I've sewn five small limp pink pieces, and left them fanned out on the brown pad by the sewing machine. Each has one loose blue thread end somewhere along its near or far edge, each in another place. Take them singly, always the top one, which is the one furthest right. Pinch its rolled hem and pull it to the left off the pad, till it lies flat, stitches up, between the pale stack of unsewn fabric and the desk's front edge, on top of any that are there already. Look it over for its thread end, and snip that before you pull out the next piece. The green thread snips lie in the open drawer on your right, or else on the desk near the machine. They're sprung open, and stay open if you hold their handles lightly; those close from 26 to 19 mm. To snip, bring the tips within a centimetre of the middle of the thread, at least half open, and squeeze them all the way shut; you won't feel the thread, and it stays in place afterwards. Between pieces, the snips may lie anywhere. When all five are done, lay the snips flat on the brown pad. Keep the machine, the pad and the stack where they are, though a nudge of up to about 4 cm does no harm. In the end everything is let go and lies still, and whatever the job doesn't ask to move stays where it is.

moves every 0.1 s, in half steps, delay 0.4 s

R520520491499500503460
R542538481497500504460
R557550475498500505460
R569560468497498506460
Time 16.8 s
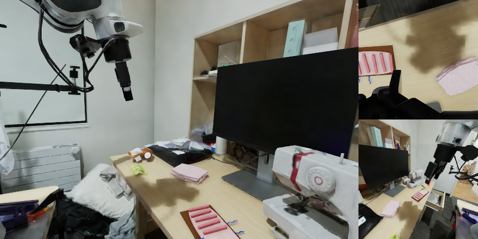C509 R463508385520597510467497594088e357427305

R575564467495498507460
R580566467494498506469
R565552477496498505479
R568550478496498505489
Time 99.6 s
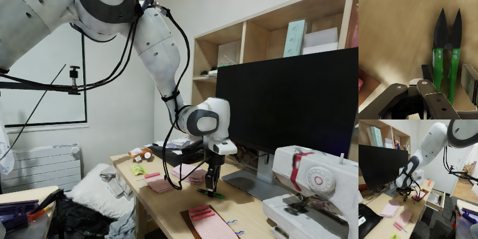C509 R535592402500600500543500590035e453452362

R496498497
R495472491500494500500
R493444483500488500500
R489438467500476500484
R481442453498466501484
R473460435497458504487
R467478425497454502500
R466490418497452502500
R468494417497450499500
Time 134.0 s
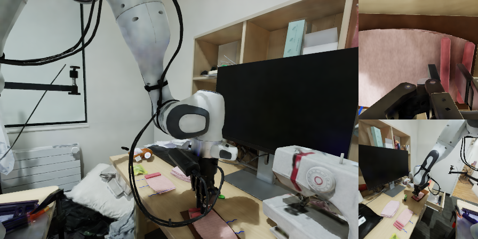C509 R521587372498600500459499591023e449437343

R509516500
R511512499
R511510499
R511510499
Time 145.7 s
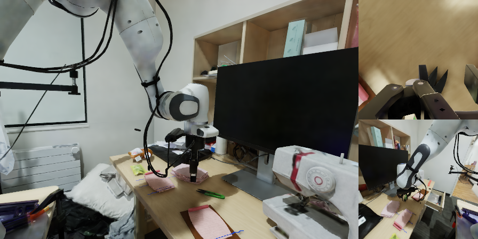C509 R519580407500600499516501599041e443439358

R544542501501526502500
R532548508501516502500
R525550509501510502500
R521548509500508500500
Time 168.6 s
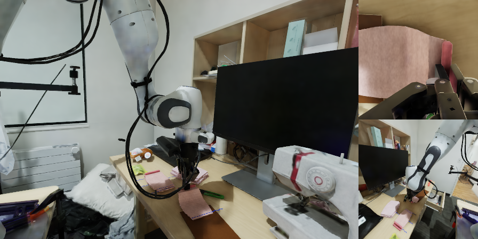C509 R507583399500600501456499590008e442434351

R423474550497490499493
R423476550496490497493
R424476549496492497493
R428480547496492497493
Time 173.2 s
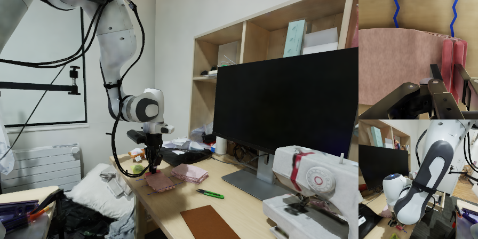C509 R475585430500600500444500583019e433435364

hold
R518482492500506500522
R537466484500512500522
R562468472500528500519
R581476464502544499510
R564490476503538501500
R567502476501540502500
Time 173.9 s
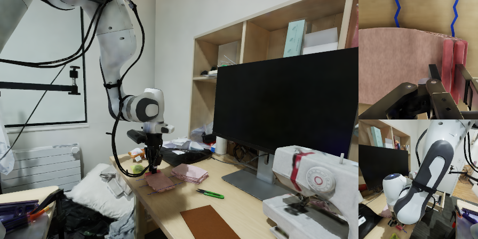C509 R476584429500600499444501583031e433434363

R570508477502542503500
R566510484502540503500
R578514479502542503500
R584518478501546502500
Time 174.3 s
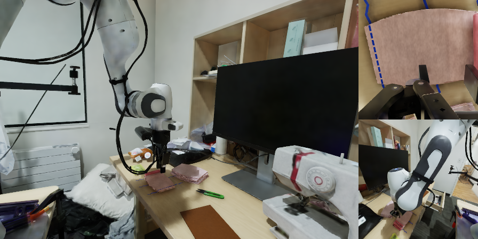C509 R486580423501600499458501591041e433433360

R578522484501542502500
R583524484502544503500
R586526482504546503500
R579526486504542503500
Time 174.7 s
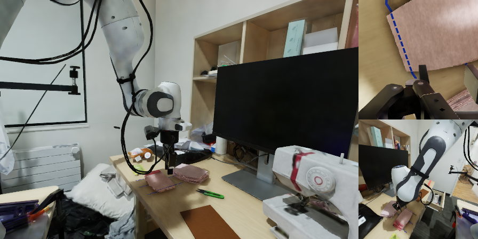C509 R494579418501600499473501596041e435433359

R585526480501544502500
R589526478501546502500
R581526485501542502500
R586526482502542503500
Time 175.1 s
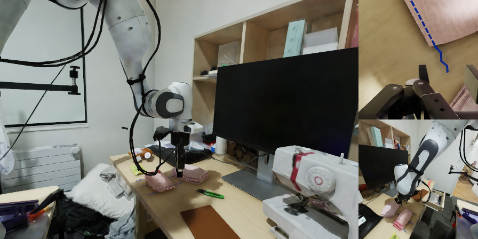C509 R505579413501600499493501600041e438435359

R591528479502546503500
R584526483504542503500
R582532482503542501500
R573536487503542501500
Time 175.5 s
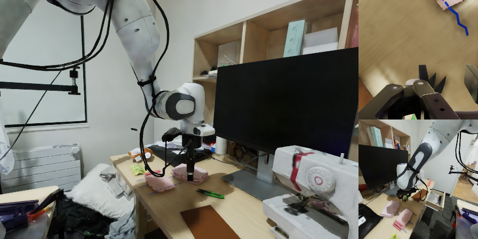C509 R517580407501600499514501599041e442438359

R560536492501536502500
R546544500501526502500
R534550504502516503500
R528552505502512503500
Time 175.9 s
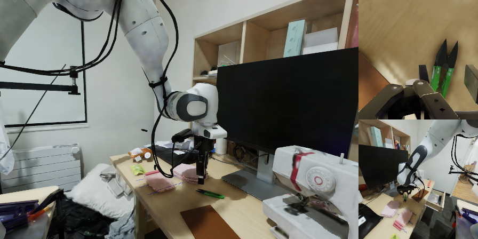C509 R526580403501600499531500595041e446441358

R525550504501510502500
R524546505503508501500
R524542507503508501500
R524540507503508501500
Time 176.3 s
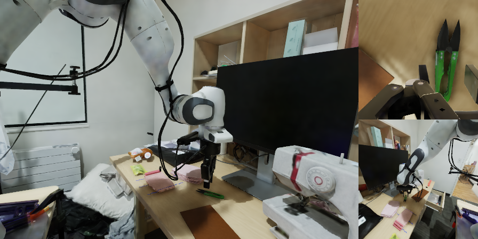C509 R531583401500600499540501592041e448444359

R523540508504508500500
R520538507504506500500
R520534507504506500500
R519530510503506498500
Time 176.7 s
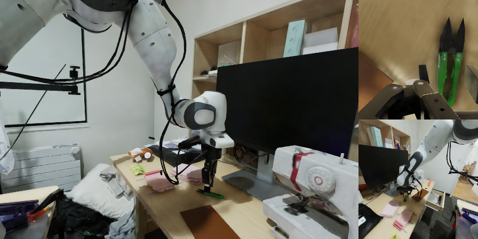C509 R532587401499600498541502591041e450447360

R519526510503506498500
R519524510503506498500
R519524510503506498500
R519524510503506498500
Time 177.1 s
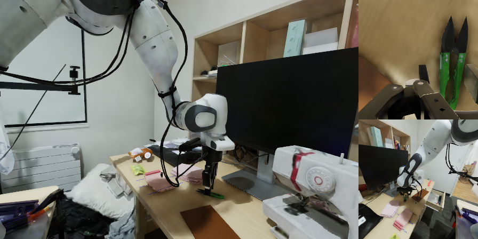C509 R532589400499600498541502591041e451448361

R517522509503506498500
R513518507
R508510502
R504502503
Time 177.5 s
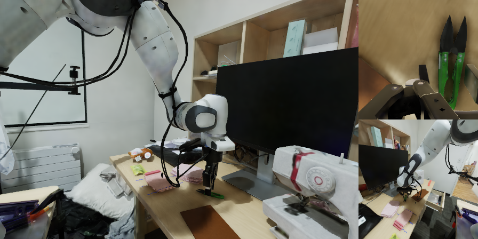C509 R532590401499600499542502591041e452450361

R501496502
R498494501
R496496500
R496498500
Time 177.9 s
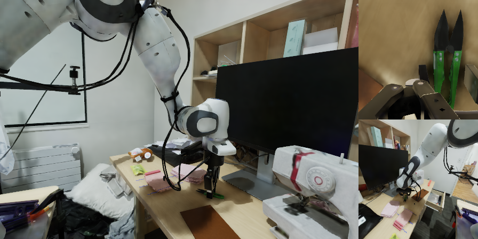C509 R534593402500600499544501590041e453452362

R495498498
R495498498
R496498497
R496496497
R496496497
R496496497
R496496497
R496496497
R496496497
R496496497
R496498497
R496498497500498500481
R497498499500498500481
R497498499500498500484
R500498500500498500495
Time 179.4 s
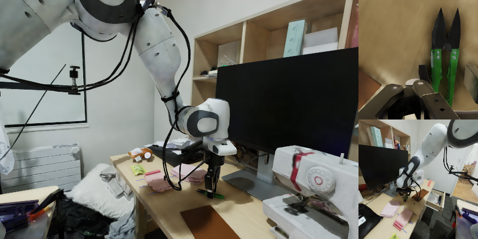C509 R535592402500600500544500590041e453452362

hold
hold
hold
hold
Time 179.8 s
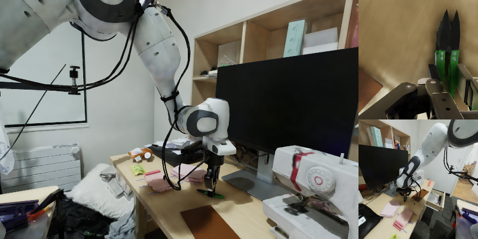C509 R534592402500600500544500590022e453452362

hold
hold
hold
R495472498499508498500
